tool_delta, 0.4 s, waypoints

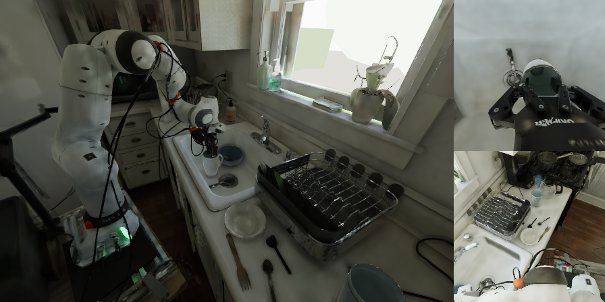R -95 602 879, -2 100 -1, -45 0 90, 55. Camera 553, 0 54 84, 100 0 0

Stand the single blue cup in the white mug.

R499498516501498499529
